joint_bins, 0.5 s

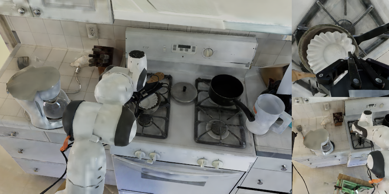R joints 11 24 5 -106 -4 130 -50, 615 176 94, 0 0 -100, -94 35 0, 3. Camera -83 -271 1201, 53 30 -79, 51 -86 1

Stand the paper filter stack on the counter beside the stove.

127 108 130 141 131 94 126 0
